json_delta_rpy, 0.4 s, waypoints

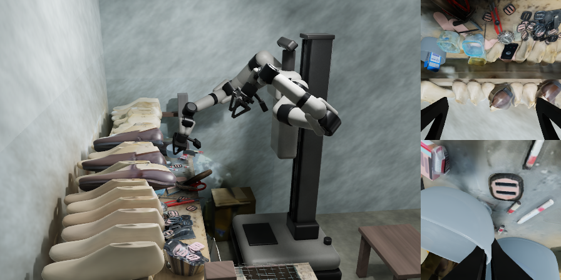R 515 -145 81, 34 -30 -89, 0 95 -32, 4. L 276 247 407, 57 -3 -82, 2 100 -2, 89. Camera 512 1806 859, -9 -94 -34, -100 9 0

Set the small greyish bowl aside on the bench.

{"right": {"position": {"x": -52.0, "y": 121.6, "z": -4.3}, "rotation": {"roll": 0.5, "pitch": 0.3, "yaw": 0.4}, "grip": 0.00}}
